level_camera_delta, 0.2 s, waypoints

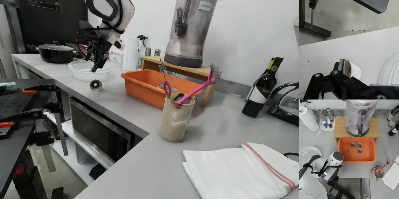R -278 170 661, -52 85 5, -60 -41 69, 89. Camera 299, 6 42 91, 99 -14 0

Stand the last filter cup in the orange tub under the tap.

R509502505498527512499
